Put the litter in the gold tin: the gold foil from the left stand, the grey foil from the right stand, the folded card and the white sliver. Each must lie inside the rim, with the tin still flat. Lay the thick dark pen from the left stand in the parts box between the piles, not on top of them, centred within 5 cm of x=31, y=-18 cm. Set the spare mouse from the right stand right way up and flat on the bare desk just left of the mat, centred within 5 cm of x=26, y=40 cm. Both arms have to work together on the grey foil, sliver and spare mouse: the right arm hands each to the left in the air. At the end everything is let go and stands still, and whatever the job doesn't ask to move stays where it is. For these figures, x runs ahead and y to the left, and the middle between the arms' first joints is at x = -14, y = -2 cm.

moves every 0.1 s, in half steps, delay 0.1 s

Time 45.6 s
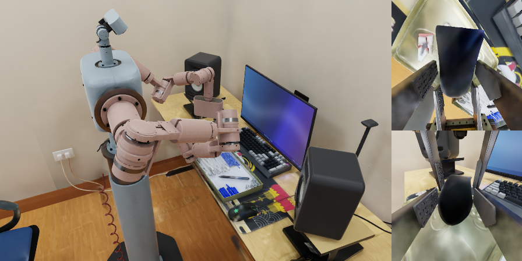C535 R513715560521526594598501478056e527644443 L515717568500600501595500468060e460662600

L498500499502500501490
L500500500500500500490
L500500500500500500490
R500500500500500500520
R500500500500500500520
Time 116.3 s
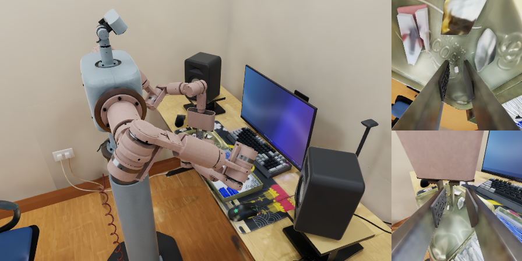C535 R509711546521527594597501478030e530661417 L505734565498600495592500460026e449675602

L500504500
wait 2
Le499504491
Le499504491
hold
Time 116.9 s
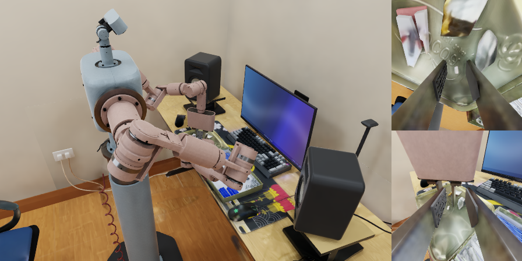C535 R509711546521527594597501478030e530661417 L505735565499600495592499460030e449675602

hold
hold
L507486505499496502500e508490501
L524444514491486505500e529460514
L542394519482478508500e547428528
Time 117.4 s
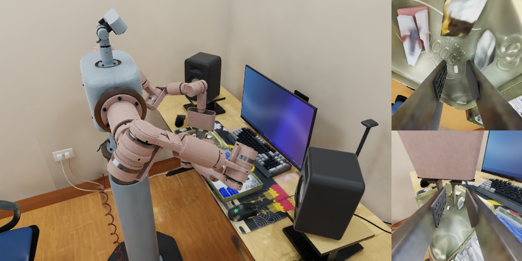C535 R509711546521527594597501478030e530661417 L506733565497600494592500462030e451673602

L550358516474478507500e554408532
L545354507474482505500e546410529
L530394501481488503500e529434518
L513452501491496501500e512472507
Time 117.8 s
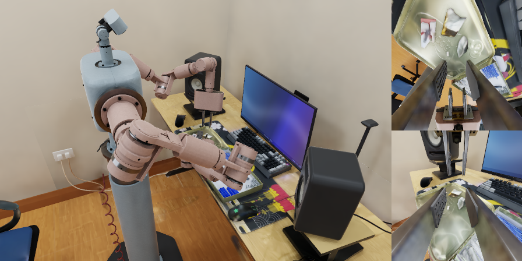C535 R509711546521527594597501478030e530661417 L514707567494597477597500475030e459658607

L504490501
hold
hold
hold
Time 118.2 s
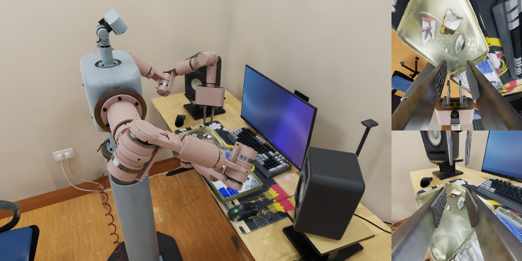C535 R509711546521527594597501478030e530661417 L515704568494597474597499477030e461655608

hold
hold
hold
hold
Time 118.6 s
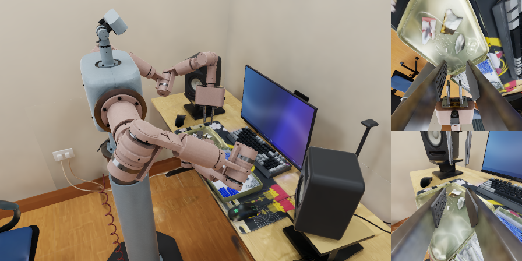C535 R509711546521527594597501478030e530661417 L515704568494596474597499477030e461655608

hold
hold
hold
hold
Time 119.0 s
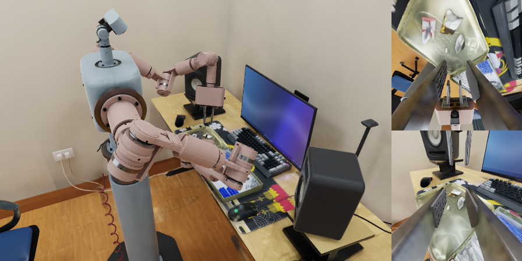C535 R509711546521527594597501478030e530661417 L515704568494596474597499477030e461655608

hold
hold
hold
hold
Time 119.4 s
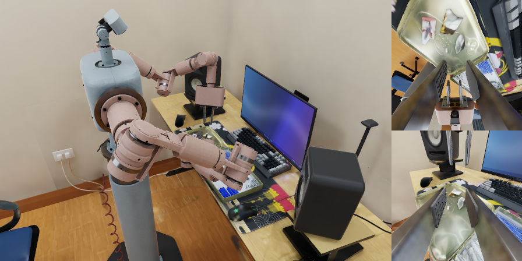C535 R509711546521527594597501478030e530661417 L515704568494596474597499477030e461655608

done
